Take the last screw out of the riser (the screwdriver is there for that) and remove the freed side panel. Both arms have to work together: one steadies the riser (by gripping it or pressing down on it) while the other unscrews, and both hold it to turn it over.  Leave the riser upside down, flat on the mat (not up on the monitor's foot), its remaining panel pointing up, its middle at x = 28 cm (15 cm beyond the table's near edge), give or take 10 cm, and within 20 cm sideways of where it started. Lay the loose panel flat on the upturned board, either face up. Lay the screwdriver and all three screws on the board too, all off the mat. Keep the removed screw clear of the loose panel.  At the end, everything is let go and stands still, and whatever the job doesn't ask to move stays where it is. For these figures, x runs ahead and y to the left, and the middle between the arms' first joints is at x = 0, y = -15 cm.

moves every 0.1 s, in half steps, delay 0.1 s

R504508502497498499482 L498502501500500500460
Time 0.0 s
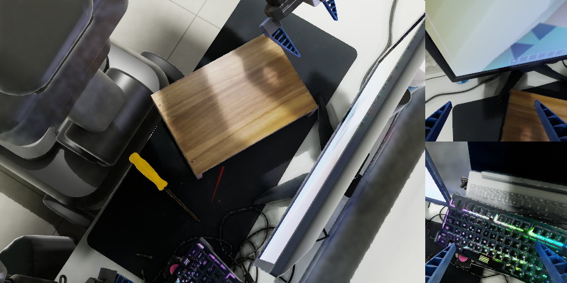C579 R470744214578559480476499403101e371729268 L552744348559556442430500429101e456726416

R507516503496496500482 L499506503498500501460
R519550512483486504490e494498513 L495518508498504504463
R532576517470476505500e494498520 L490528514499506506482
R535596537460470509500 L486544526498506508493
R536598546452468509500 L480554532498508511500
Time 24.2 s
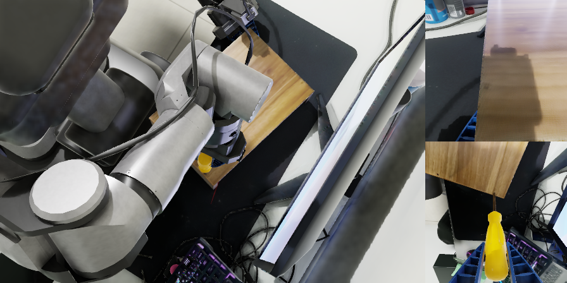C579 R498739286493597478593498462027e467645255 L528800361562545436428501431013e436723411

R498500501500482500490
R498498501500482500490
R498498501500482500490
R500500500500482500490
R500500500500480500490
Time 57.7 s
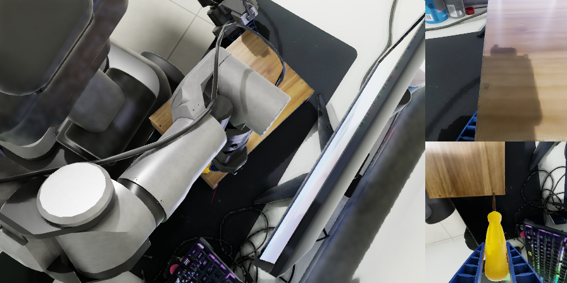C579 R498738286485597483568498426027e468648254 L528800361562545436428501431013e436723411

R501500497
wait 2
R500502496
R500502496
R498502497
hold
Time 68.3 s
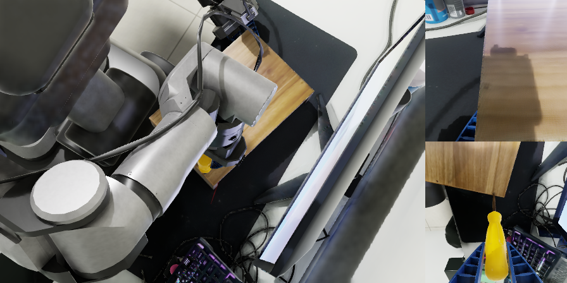C579 R498739286491597480587498450027e467646255 L528800361562545436428501431013e436723411

R501498497500486500490
R501500497500492500490
hold
hold
R500500500
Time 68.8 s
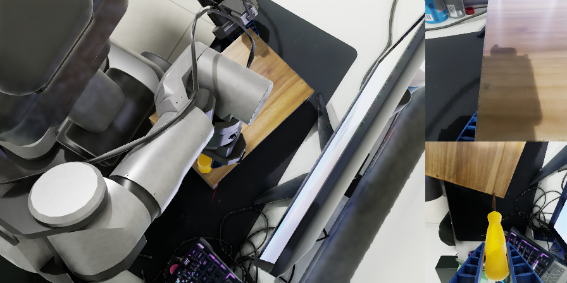C579 R498738285492598479590498455027e467645254 L528800361562545436428501431013e436723411

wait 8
R500500500500484500490
R500500500500466500490
R500500500500460500490
R500500500500462500490
R500498500500462500490
R500498500500462500490
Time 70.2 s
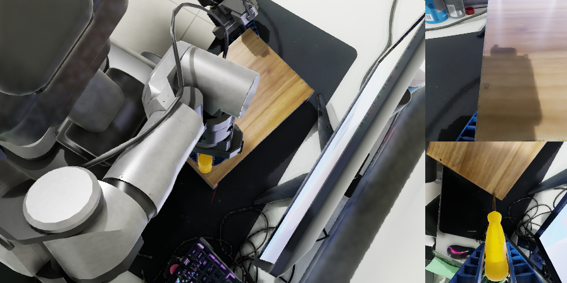C579 R498738285500598478599498489027e466645252 L528800361562545436428501431013e436723411

R498500501500462500490
R500502500500460500490
R500504500500462500490
R499502498500462500490
R499502498500462500490e492510477
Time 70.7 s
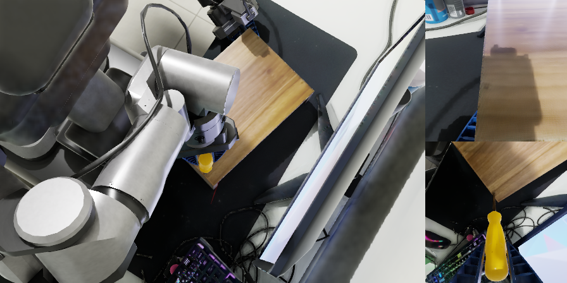C579 R498738286509597479596498530027e464644249 L528800361562545436428501431013e436723411

R498500501500462500490e491512475
R498500501501478502490
hold
hold
hold
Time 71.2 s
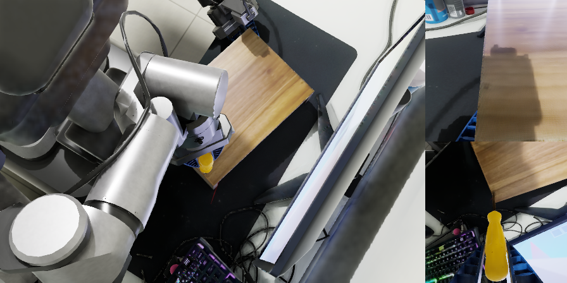C579 R498738285511597480591498542027e463646246 L528800361562545436428501431013e436723411

R500500500
hold
hold
hold
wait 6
R502492499
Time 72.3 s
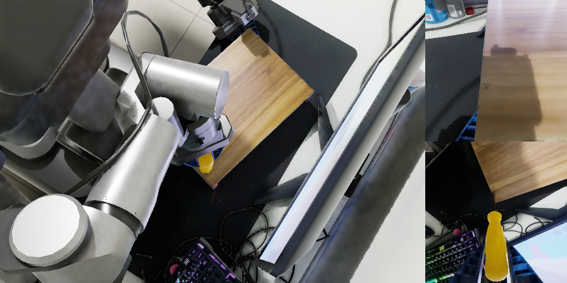C579 R498738285511598481591498542027e462645246 L528800361562545436428501431013e436723411

R502486499
R504474495502502499490
R506464494503504498490
R509470480515512502490
R510480467527520504490
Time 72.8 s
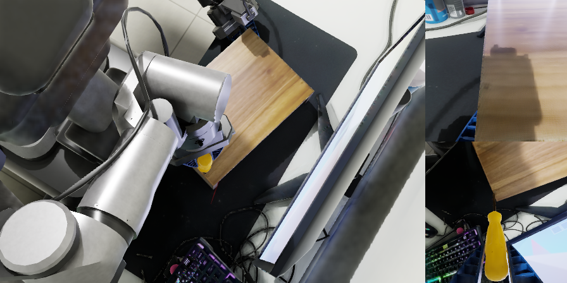C579 R498733284508599486592498539027e458645241 L528800361562545436428501431013e436723411

R509496451538530507490
R506504446546532509490
R501516438548534508490
R498524437549534507490
R489534438550532504490
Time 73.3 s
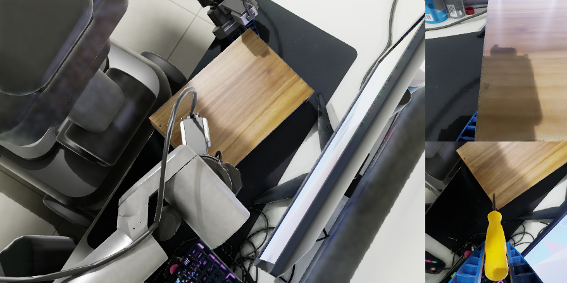C579 R498734272502597526599495512027e442654222 L528800361562545436428501431013e436723411

R486540438549532502490
R478548438548532501490
R474552441548534498490
R467560448547536499490
R464564451544538498490
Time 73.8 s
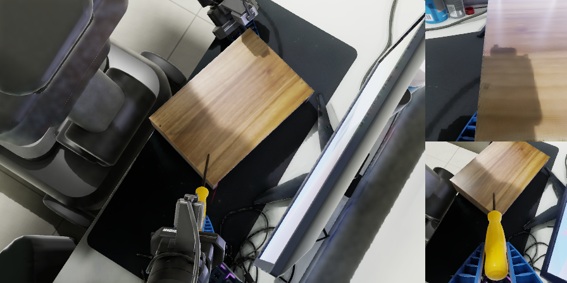C579 R493745259516575564598494482027e420670211 L528800361562545436428501431013e436723411

R457566459543540497490
R453568463540544496490
R450570473538544497490
R449570480536544496490
R449570490534546497490
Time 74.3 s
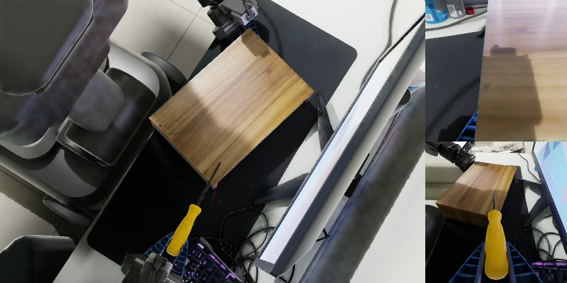C579 R484760251548546575584500446027e401685212 L528800361562545436428501431013e436723411

R445572499533548496490e418576535
R445572511529550493490e411580547
R446572515526552493490
R444570528519552493490
R443570534514552491490
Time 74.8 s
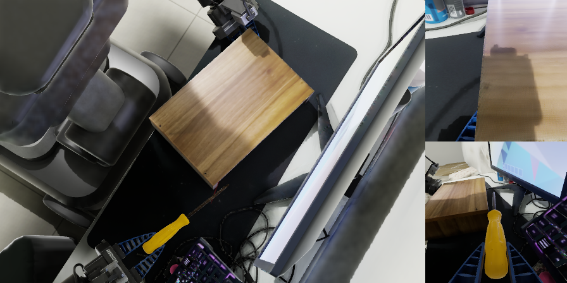C579 R472777252581525553552509415027e381703225 L528800361562545436428501431013e436723411

R445564544506548494490
R449564547496548498490
R456552547492542498490e430546625
R459548547489538502490e445538630
R474542526492526503490
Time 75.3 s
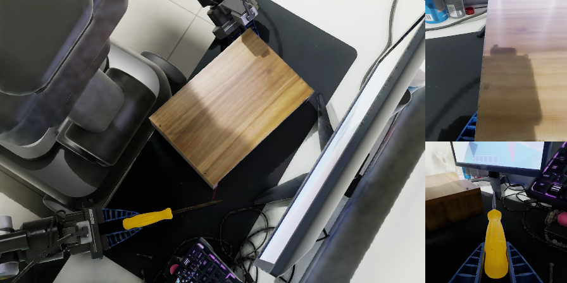C579 R461792263596523515516501401027e364716248 L528800361562545436428501431013e436723411

R485538517497514502490
R498530504496506500490
R500526504
R504514502
R505506504
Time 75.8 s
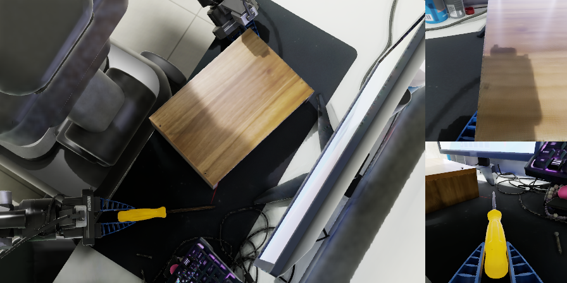C579 R458800265596525508509500400027e363721259 L528800361562545436428501431013e436723411

R505500504
R505500504
R505498504
R505498504
R504498502
R504498502
R504498502
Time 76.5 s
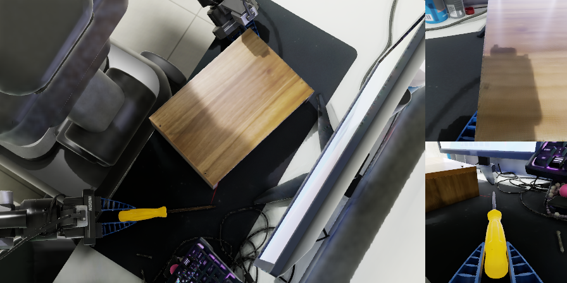C579 R459800265597524509509500400027e364722259 L528800361562545436428501431013e436723411

hold
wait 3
R500500500502500499518
R500500500502500499518
R500502500500500500515
hold
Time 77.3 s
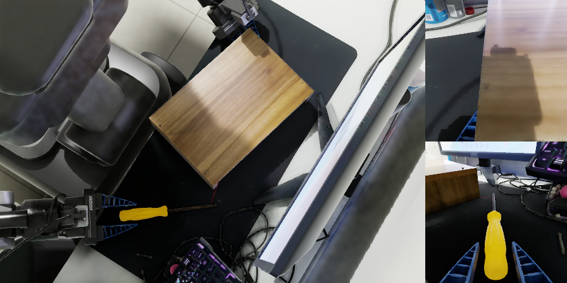C579 R459800265597524509509500400043e364722259 L528800361562545436428501431013e436723411

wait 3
R500498500
hold
R494488499
R492478498
R498466497499498503500
R506458498499496506500
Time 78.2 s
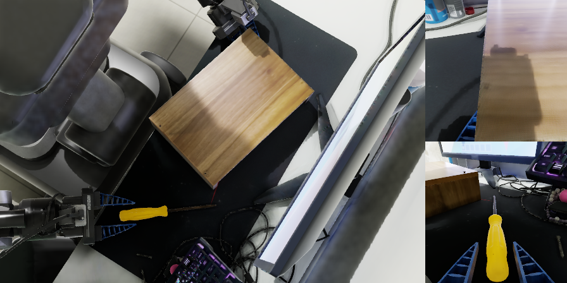C579 R459796265596525510510500400043e362719257 L528800361562545436428501431013e436723411

R536464501501492513500
R564476504503488519500
R581478505501486523500
R581482508501486528500
R574482512502488529500
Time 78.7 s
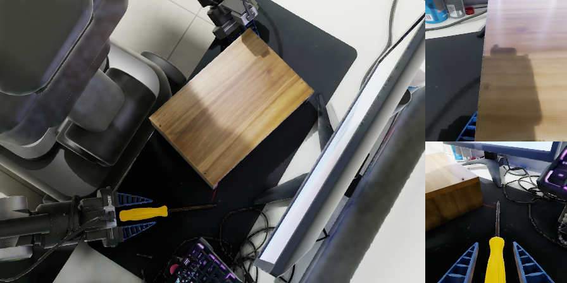C579 R475792267586547520519506402043e366715245 L528800361562545436428501431013e436723411

R569482511500488531500
R561480514497488533500
R555476515494486532500
R548470519492484531500e602488426
R544468517490482533500e619482429
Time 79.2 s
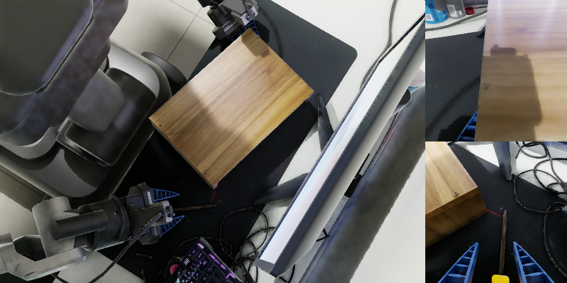C579 R485789271566571526525512404043e383715233 L528800361562545436428501431013e436723411

R541460524483474532500
R539456527480468532500
R541452543478458528500
R541456543472454527500
R541464545471454521500
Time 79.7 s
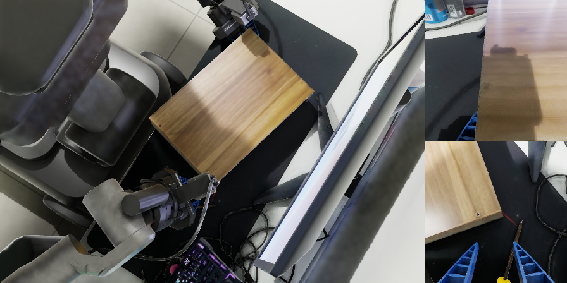C579 R492781279531592525551506414043e416712224 L528800361562545436428501431013e436723411

R537472547472454515500
R524484534482470509500
R516490518490486504500
R503498505497494502500
hold
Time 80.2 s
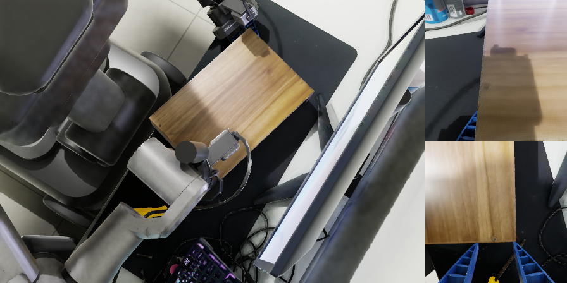C579 R497777286518597517569500428043e438709230 L528800361562545436428501431013e436723411

hold
hold
hold
R499504498498500501475
R499508498498500501475
R500510500500500500485
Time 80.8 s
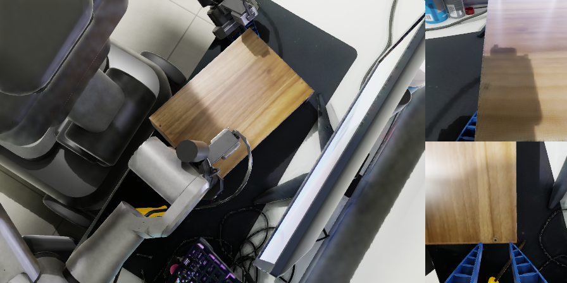C579 R497778286518597517569500428021e438709230 L528800361562545436428501431013e436723411

R501508502
R498508501
R498510501
R498512501
R498508501
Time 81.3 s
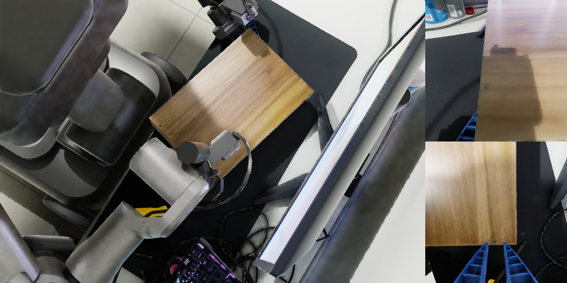C579 R497780286518597517569500428019e438710231 L528800361562545436428501431013e436723411

R499508503
R499510503
R498510501
R498508501
R499506503
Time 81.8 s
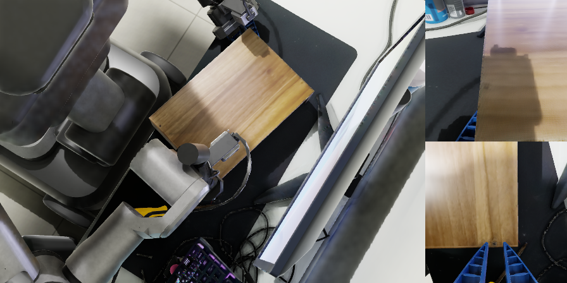C579 R497782285518597517569500428019e438711231 L528800361562545436428501431013e436723411

R499506503
R499506503
R498506501
R499504503
R498504501
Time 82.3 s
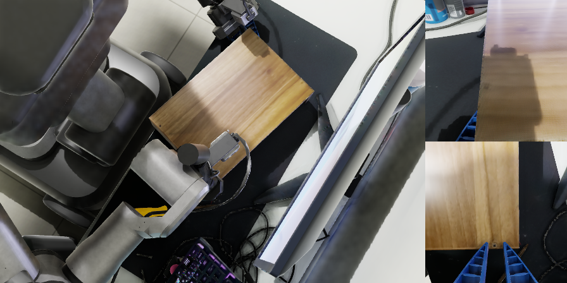C579 R497783286518597517569500428019e438711231 L528800361562545436428501431013e436723411

R499506503
R500500500
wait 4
R500500500500500500482
R500502500500500500482
R500502500500500500494
R500502500500500500495
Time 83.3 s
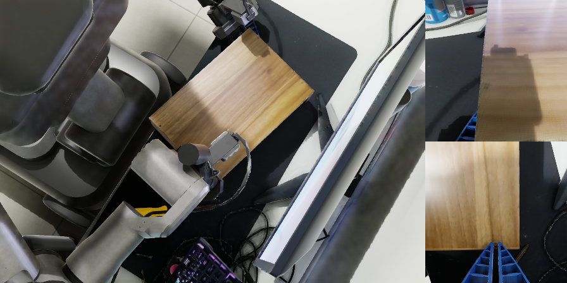C579 R497783286518597517569500428006e438711231 L528800361562545436428501431013e436723411

R500502500500500500495
R500502500500500500495
R500498500
R500496500
R500482500
R500468500
R503454501
R503448501
R502448499499502498495
R502452499
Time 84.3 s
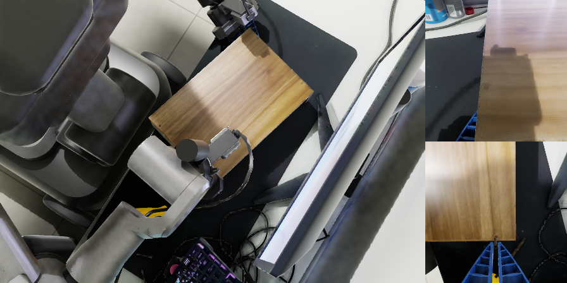C579 R497773286517597517569500427006e438709229 L528800361562545436428500431013e436723411

R491478494501518494495
R481504486502532489495
R462538484506542487495
R453558485508552483495
R442566492513546480495
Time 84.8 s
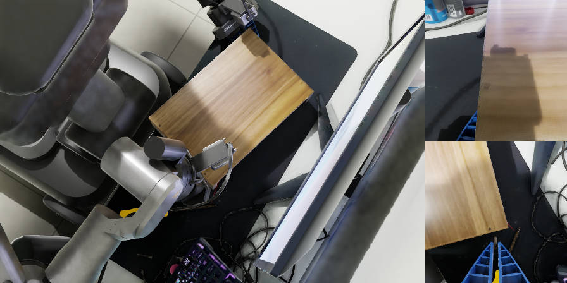C579 R492777281537592510537495407006e422713228 L528800361562545436428500431013e436723411

R442562499517538478495
R436554500514532477495
R434548504512524478495
R425542509510516479495
R422536507508512479495
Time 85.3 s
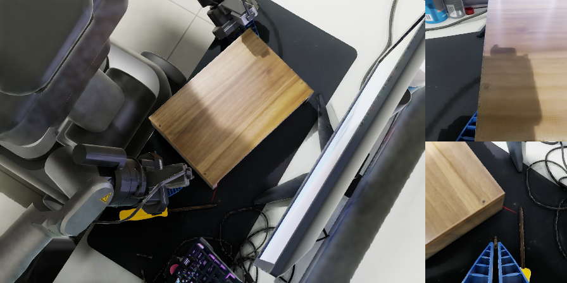C579 R481787280560580507515498401006e395719231 L528800361562545436428500431013e436723411

R424536511506506487495
R428538506503502493495
R454532503
R469532500
R487526499
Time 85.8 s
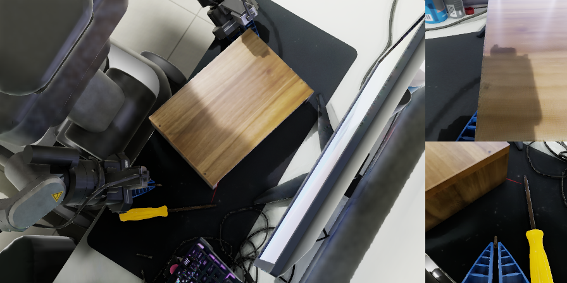C579 R468795281566574508512499401006e376717236 L528800361562545436428500431013e436723411

R488528500
R483534496
R480536494
R487524494
R491514496
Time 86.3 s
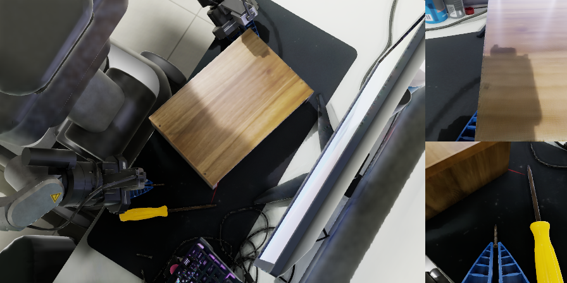C579 R466800281567574508513500401006e375717238 L528800361562545436428500431013e436723411

R496508498
R496506498
R496506498
R496504498
R496504498
R496504498
R496504498
R496504498
R496504498500502500531 L500500500500498500505
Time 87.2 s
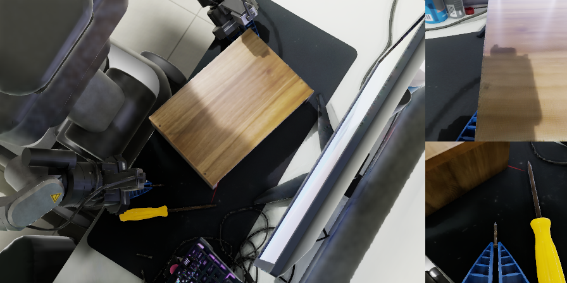C579 R466801281566574508512500401010e374718239 L528800361562545436428500431013e436723411

R496504498500502500531
R501498502502500499522
R504496502501500497505
R504496500
hold
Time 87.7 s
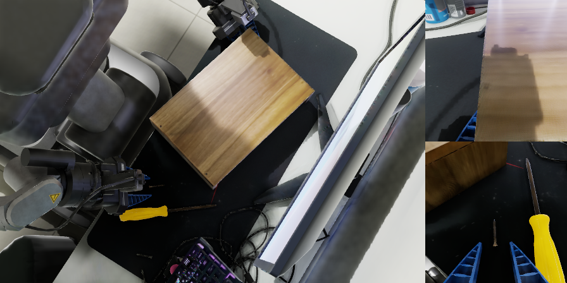C579 R465801281567574508512500401035e374717239 L528800361562545436428501430013e436723411

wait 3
R501488502
R501478502
R504474507502490496500
R508472512504480491500 L500498500
R515482519503466482500 L498492501
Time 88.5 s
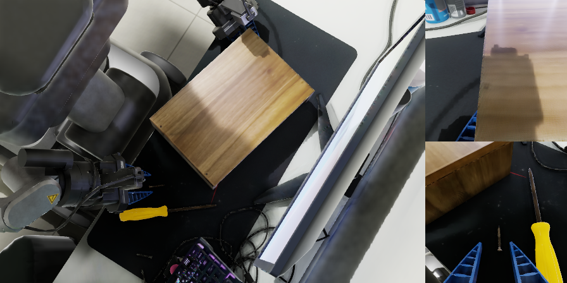C579 R467796283569571514518502402035e375715236 L528800361562545436428501430013e436723411

R518492529504454476500 L498486501e502486518
R516498525501448476500 L498480501e502484522
R518496521499446472500 L497478499
R516492518495446470500 L497476499
R512490516493446467500 L499474498
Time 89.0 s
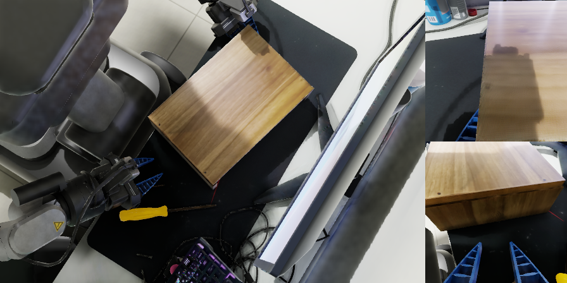C579 R471793292569553550562494422035e378714232 L528797362563546437429501430013e435720415

R512486516491448463500 L500476496
R510486512490452461500 L500476496
R509482514489456457500e513532527 L500476496
R508480512488458455500e514534529 L500476496
R506478510491466452500 L500476496496502500500
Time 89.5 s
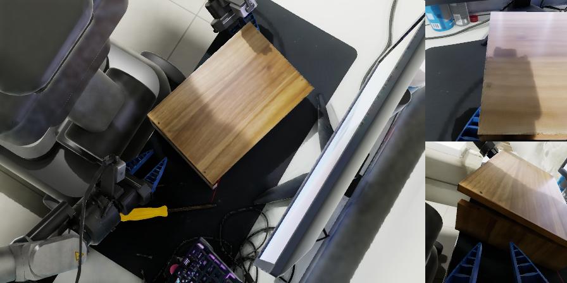C579 R472787298555532577580454462035e383721237 L527791362563546437429501430013e434716418

R505476508493468448500 L500476496
R504474510495474447500 L502476496
R505472508494478442500 L502476496
R504470510497484440500 L502478496
R504470507499490439500 L501482494
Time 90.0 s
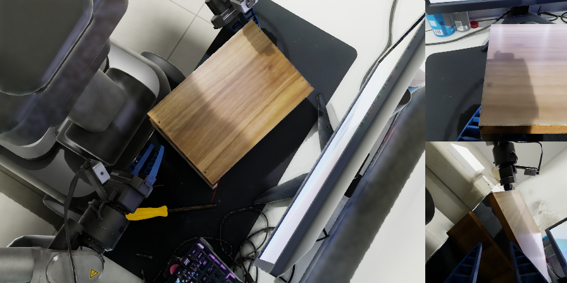C579 R472780301548511587555419480035e388728244 L528787362562545436429500430013e434714420

R502472506502498444500 L501488494
R502474506504502450500 L500492496
R502484503501502468500 L500494496
R504492500500502486500 L501494494
R502496499500500493500 L501494494
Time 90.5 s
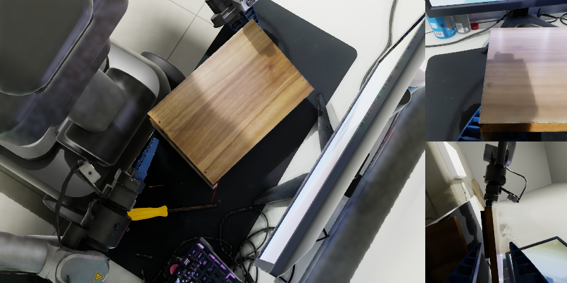C579 R472774303547492588521404480035e393733250 L527786362562545436428500430013e434713421

L501494494
L501496497
L501496497
hold
hold
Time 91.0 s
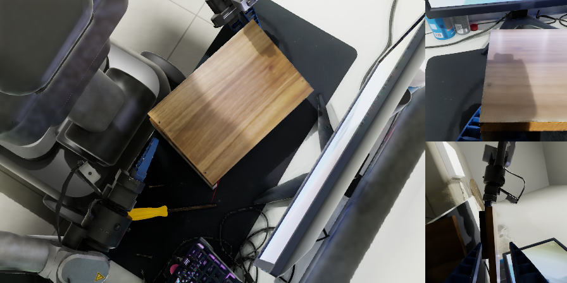C579 R472774303547491588520404479035e394733251 L528785362562545436428500430013e434712421

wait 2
R501502502
R503502505
R509504518496500498500
R514508529494500494500
R517502539
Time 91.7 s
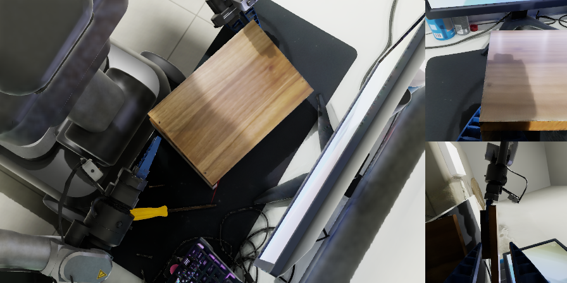C579 R474775306547492588518403482035e395734252 L528785362562545436428500430013e434712421

R521502544499500498500e510504505
R519498540e511504502
R514498536
R511498524
R506498513
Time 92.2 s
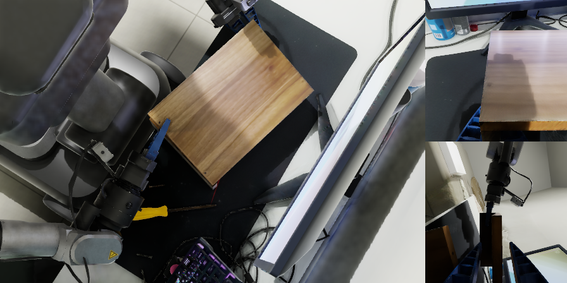C579 R478775314547492588517403482035e397735254 L528785362562545436428500430013e434712421

R502500506
hold
hold
hold
hold
R500500500500500500465
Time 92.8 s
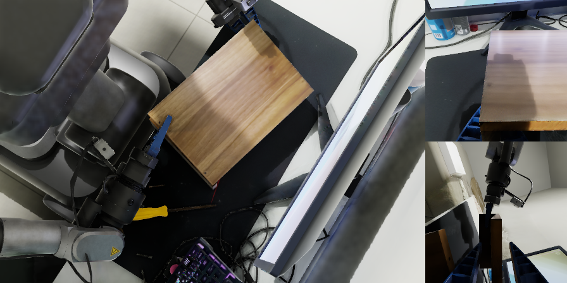C579 R478775315547492588517403482035e397735254 L528785362562545436428500430013e434712421

R500500500500500500465
R500500500500500500479
R500502500498500501490
R500502500498500501490
R499502498499500498490
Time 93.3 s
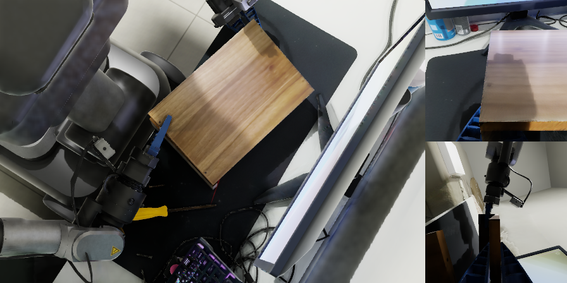C579 R479774315547492588517403482011e397735254 L528785362562545436428500430013e434712421

hold
hold
hold
hold
R501494502499498503490 L498498501499500503500
R501488502499498506490 L498496501
